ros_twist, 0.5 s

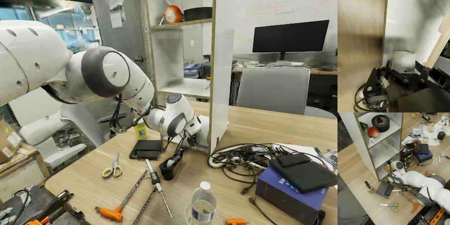R 831 0 47, 51 -7 -86, 85 16 49, 80. Camera 118 -332 563, 74 54 -41, 56 -83 -7

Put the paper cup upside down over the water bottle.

twist: {linear: {x: 0.001, y: -0.001, z: 0.000}, angular: {x: 0.00, y: 0.00, z: 0.00}}
gripper: {position: 0.080}
